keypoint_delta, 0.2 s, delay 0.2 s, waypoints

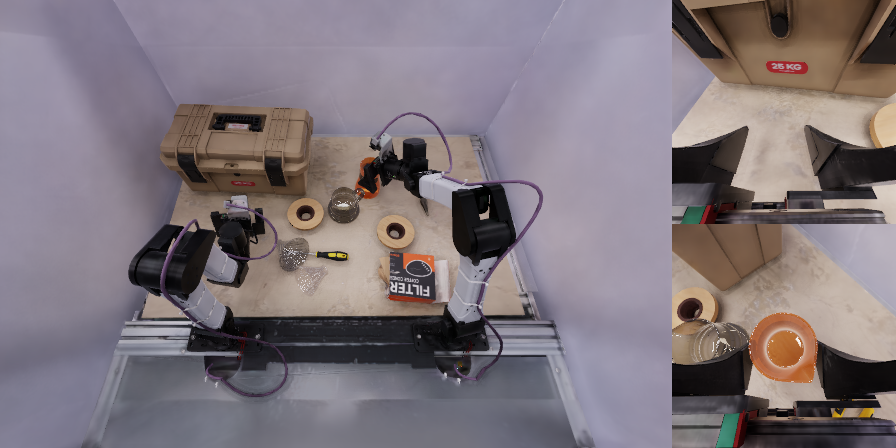R 114 763 612, -71 44 56, 63 1 78, 88. L -299 802 467, -22 22 95, 97 14 19, 88. Camera 854, 0 88 48, 100 -1 0

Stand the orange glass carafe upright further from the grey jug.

R500500500524500531474500468 L500500500
